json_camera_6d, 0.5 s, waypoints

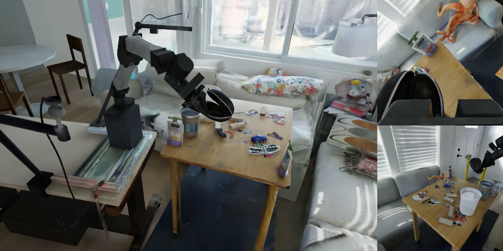R 66 -43 889, 72 69 9, -68 72 -14, 5. Camera 629, 0 -84 -54
{"arm": {"position": [0.066, -0.043, 0.889], "rotation": [0.159, -0.037, -0.987, -0.680, 0.721, -0.137], "gripper": 0.005}}

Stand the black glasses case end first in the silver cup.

{"arm": {"position": [0.049, -0.103, 0.918], "rotation": [-0.058, 0.387, -0.920, -0.654, 0.682, 0.328], "gripper": 0.000}}
